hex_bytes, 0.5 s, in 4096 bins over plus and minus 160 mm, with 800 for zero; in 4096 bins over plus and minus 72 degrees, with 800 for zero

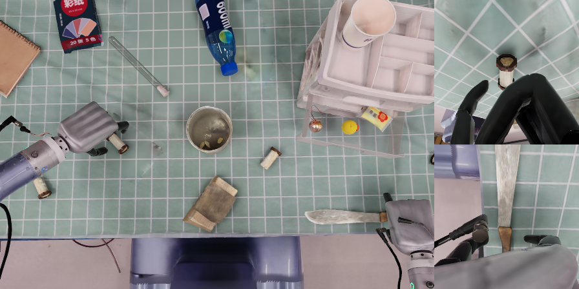R 380 766 -84, 0 100 1, -4 -1 100, 53, tips -1 88 128, -12 132 147, -13 78 80, -33 85 79, -50 86 72. L -264 762 95, 30 91 -29, 70 0 71, 50, tips 17 88 127, 35 131 145, 29 86 80, 43 86 70, 61 88 61. Camera 801, -2 99 11, 100 2 0

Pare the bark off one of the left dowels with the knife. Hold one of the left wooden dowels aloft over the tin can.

8007F88F7805801804EB081F85A7677F773D7D08008008008008008008008008008648008DC7FE804804ED47D185576C7FC7397CB800800800800800800800800800
